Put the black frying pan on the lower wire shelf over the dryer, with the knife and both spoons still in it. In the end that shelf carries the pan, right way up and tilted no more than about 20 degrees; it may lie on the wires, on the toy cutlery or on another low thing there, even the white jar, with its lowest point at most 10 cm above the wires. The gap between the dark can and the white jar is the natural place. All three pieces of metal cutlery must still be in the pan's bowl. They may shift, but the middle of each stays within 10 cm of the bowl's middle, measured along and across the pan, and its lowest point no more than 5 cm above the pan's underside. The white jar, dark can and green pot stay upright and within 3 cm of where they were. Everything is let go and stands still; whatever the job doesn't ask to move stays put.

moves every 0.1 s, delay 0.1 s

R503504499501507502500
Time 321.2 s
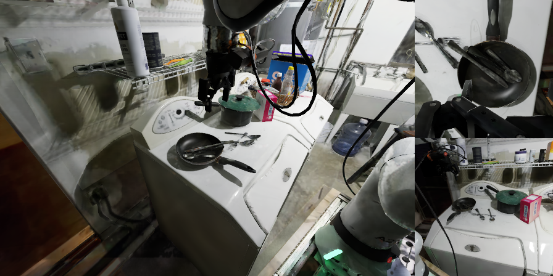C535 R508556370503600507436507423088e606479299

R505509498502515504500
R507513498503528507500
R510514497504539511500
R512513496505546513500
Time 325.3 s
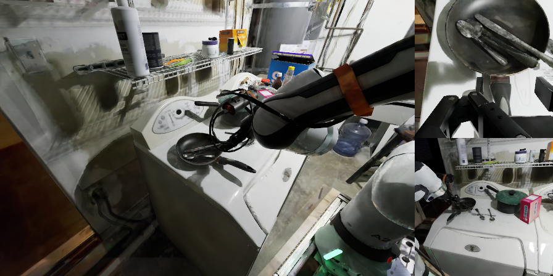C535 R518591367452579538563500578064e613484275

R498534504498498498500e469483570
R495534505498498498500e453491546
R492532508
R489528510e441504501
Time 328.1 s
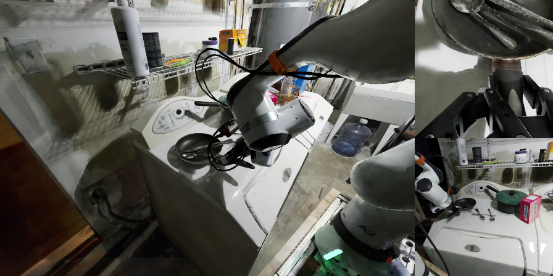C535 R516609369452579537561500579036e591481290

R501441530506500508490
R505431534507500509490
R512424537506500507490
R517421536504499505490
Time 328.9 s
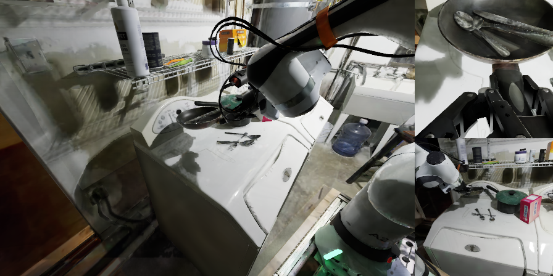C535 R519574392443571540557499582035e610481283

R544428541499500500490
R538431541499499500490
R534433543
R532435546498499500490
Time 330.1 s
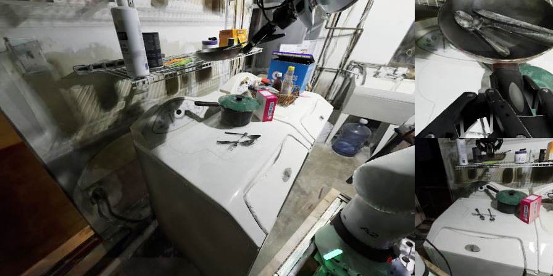C535 R537518432439569538550497586035e607480291

R455497547495502499490
R463499538496502499490
R478499527497503499490
R488499520498503499490
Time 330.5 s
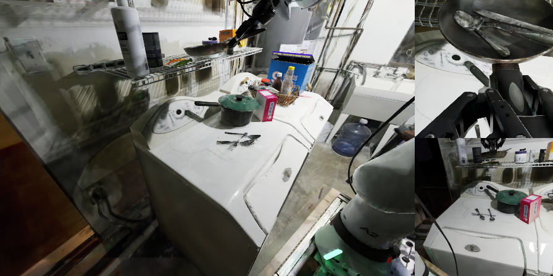C535 R525516442438570536549498587035e603479305

R495499514498504499490
R498500511498504499490
R498501509498504499490
R498502509498503499490
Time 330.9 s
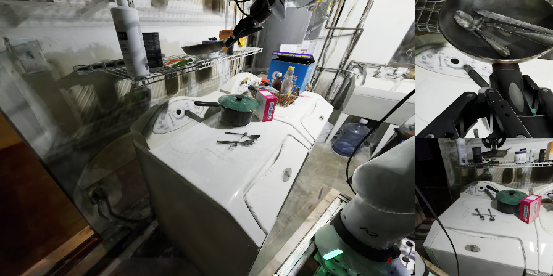C535 R523515445439570536549499587035e602479309

R498502508498503499490
R497502506
R498501504
R499500502
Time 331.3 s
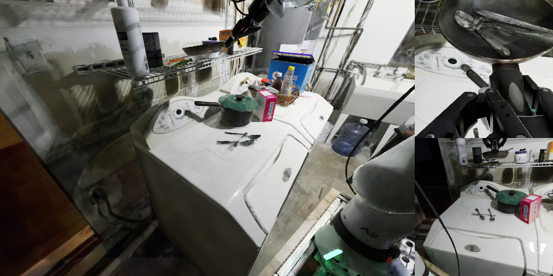C535 R523516446440572536551500586035e601479310

hold
hold
R501499498
R501500498
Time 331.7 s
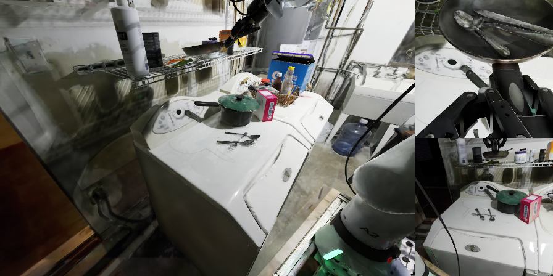C535 R522516447440572536552500586035e601479312

R501500498
R501500498
R492501502501500501490
R482501507
R464502516504502506490
R449503525506503510490
R437504532508505514490
R430505535509505517490
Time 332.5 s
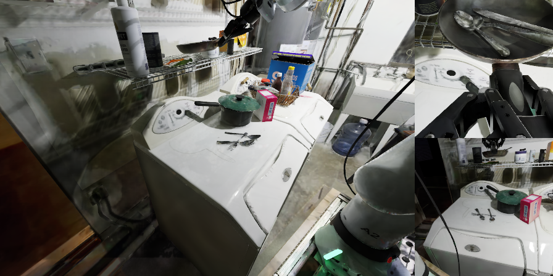C535 R513516450438567541553498585035e599480315

R428504538509505519490
R428504540510505519490
R432507540509504515490
R435512540508503512490
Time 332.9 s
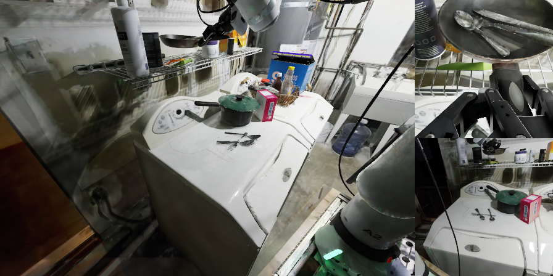C535 R492517458431552550558500581035e593483325

R450522534505502507490
R464529528503501504490
R481527521
R491521515
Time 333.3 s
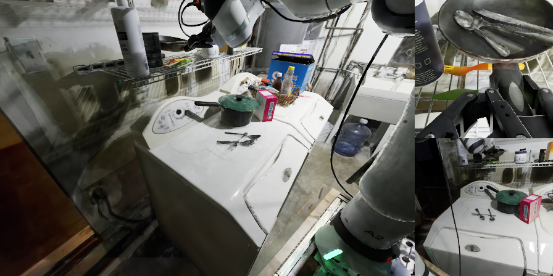C535 R478525465429546553560501580035e586489337

R497513509
R498508505
R499508503502499500490
R500509503
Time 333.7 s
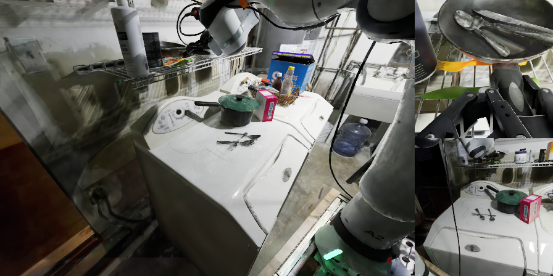C535 R476531467429546553560501580035e584491340

R501512504
R502514504
R500500500500500500490
R500500500
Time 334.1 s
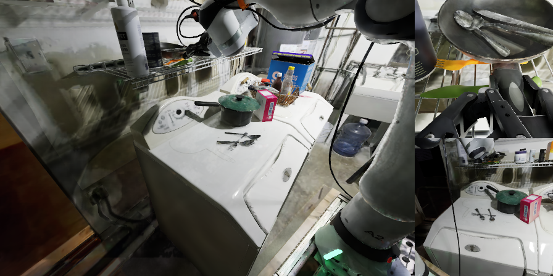C535 R476532467429546553560501580035e584491341

hold
hold
hold
hold
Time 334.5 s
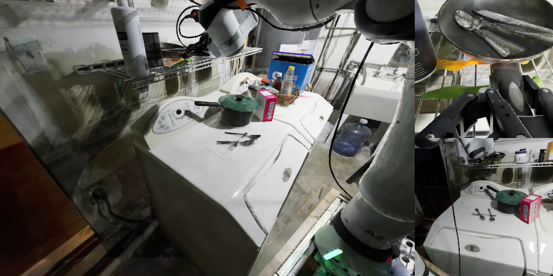C535 R475532467429546553561501580035e584491341

R501501500
R501502500
R500503500
R500503500
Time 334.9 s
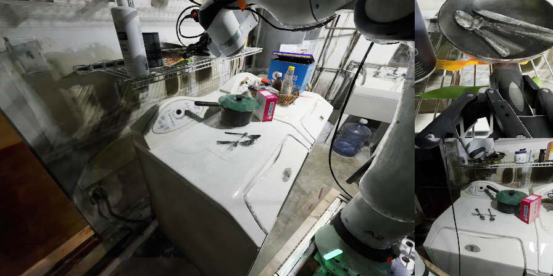C535 R476532467429546554561501580035e583491341

R500503499500500500514
R500503499500500500514
R500502499500500500528
R500504499500500500522
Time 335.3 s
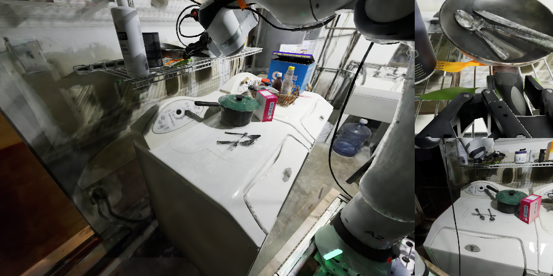C535 R475531468429545554561501580046e583491341

R506501494499500499515
R510494491499500499505
R522482482499500499513
R532473473498499499510
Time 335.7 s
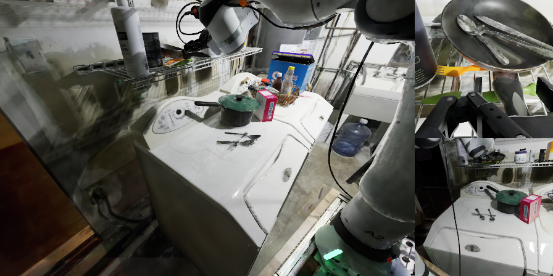C535 R476528468429544555561500579067e584491340

R541471463497499499517
R548472457497499498509
R545481460497500498509
R540491463497499497500
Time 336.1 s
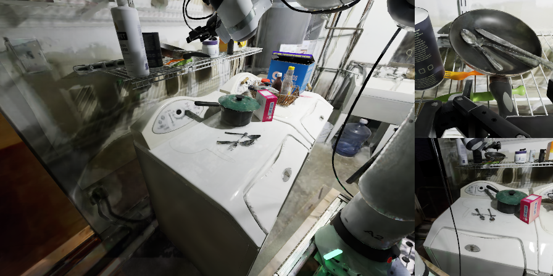C535 R485514461428543555561500579086e589485330

R528503473497499497500
R518511482497499498500
R512515488497499498500
R508515492498499498500
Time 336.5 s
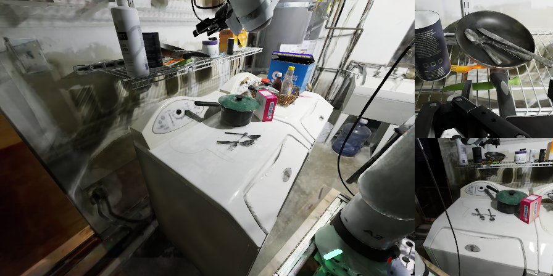C535 R490511456428544555561500579088e593482322

R507514494
R507511494
R506508495
R504504495
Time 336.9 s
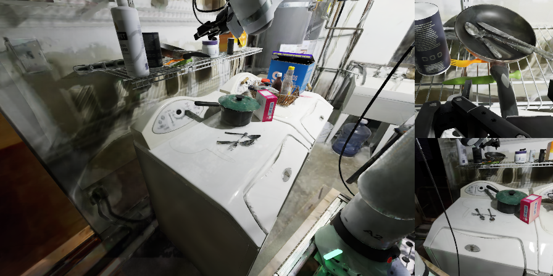C535 R491514455429545554561501579088e593482322

R501501496
R499500497
R498500499
hold
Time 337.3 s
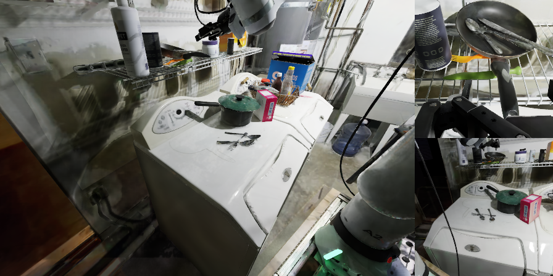C535 R492515453429546553560500580088e594481321

R500500502
R500500502
R500500502
hold
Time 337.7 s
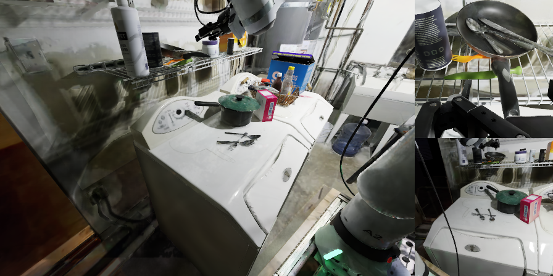C535 R492515454429546553560500580088e594481320

hold
hold
hold
hold
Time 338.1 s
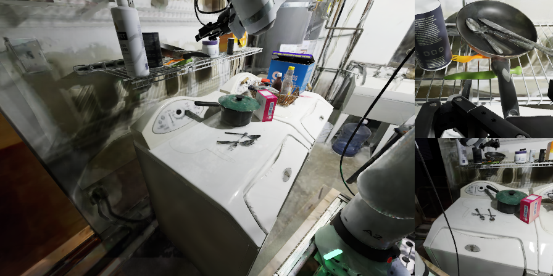C535 R492515454429546553560500580088e594481320

hold
hold
hold
hold
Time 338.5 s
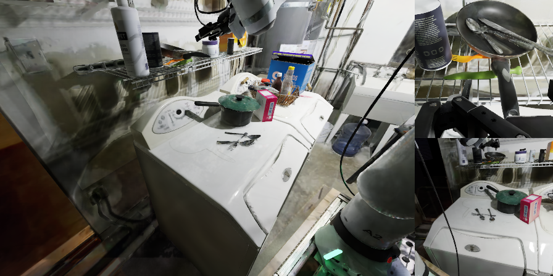C535 R492515454429546553560500580088e594481320

hold
hold
hold
hold
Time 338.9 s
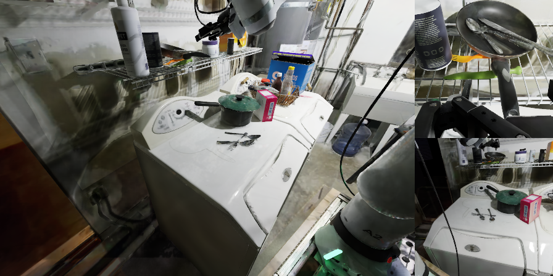C535 R492515454429546553560500580088e594481320

hold
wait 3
R499499501
R499499501
R499498501
done
